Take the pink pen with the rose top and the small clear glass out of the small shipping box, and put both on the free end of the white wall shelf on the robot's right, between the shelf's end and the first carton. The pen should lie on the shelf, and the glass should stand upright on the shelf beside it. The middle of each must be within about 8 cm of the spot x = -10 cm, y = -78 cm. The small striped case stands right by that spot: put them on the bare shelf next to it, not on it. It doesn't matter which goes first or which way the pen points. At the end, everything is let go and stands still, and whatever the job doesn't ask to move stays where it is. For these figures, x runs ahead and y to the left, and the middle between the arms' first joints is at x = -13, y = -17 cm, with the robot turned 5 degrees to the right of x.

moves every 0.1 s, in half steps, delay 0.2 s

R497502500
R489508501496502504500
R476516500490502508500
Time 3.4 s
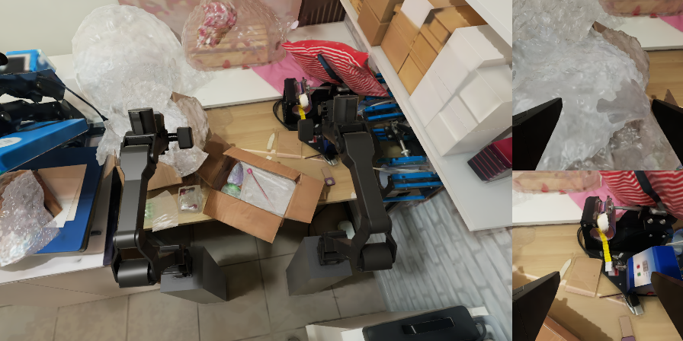C560 R549664388492562578599500511086 L426668381495565575600500507087

R463520499485504511500
R452528496481506512500
R443532494478508515500
R436538490475508515500
R430540485474510514500
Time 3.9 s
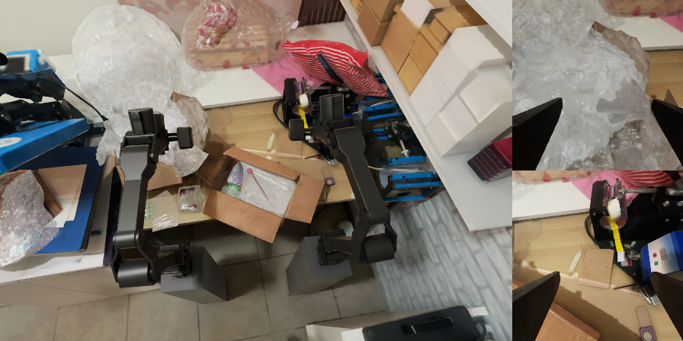C560 R540669387489570571599509507086 L426668381495565575600500507086

R424546476471514511500
R421546471471516508500
R419546464472516504500
R420544460473516500500
R423542454476518497500
